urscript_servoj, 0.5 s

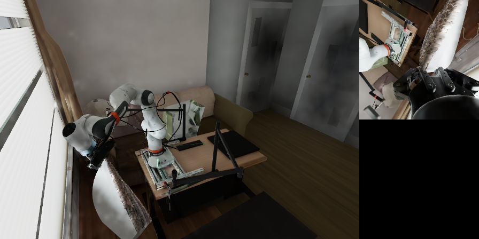R joints 18 8 21 -97 -4 80 95, -290 390 622, 27 -32 -91, -50 76 -41, 34. Camera -1260 355 1362, 81 -37 -46, -42 -91 0
servoj([0.3154, 0.1409, 0.3612, -1.6881, -0.0628, 1.3937, 1.6635])
rq_move(158)

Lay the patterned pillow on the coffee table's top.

servoj([0.3854, 0.3406, 0.3935, -1.4591, 0.0338, 1.3819, 1.9148])
rq_move(254)
